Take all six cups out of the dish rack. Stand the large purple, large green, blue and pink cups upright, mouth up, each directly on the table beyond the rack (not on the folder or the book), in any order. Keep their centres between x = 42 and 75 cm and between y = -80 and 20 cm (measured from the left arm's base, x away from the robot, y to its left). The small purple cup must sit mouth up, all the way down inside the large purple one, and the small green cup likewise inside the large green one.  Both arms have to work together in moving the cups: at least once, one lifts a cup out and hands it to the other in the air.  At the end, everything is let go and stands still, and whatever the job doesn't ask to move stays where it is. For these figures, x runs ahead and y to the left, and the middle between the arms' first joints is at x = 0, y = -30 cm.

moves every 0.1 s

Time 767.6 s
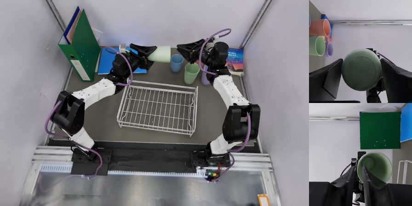C562 R527655406431503573503600499015 L500665407561503580501400503068

R500503501
R500503501
R500503501
R500502501
R500502501
R491503501500500500520
R484503501500500500520
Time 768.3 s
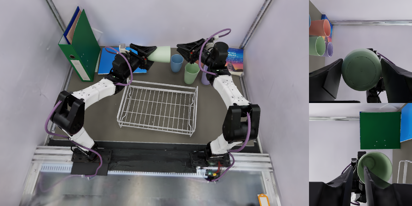C562 R526655406431503572503600499027 L500665408560503580501400503068

R480504501499500500515
R481503502
R487502504
R491501505
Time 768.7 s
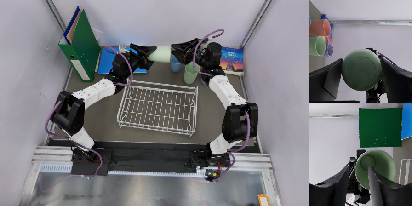C562 R520657406430504571504600498035 L500665408560503580501400503068

R492500505
R495498505
R494497504
R493496504
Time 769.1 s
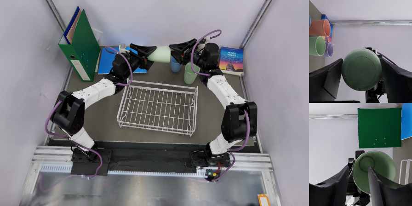C562 R518658406431505572504600497035 L500665408560503580501400503068

R491495503
R493495503
R497494504
R500493504
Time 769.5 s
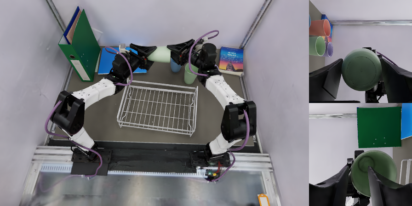C562 R516658406431505572504600497035 L500665408560503580501400503068

R501493504
R500492504
R500492504
R500493503
R500495501
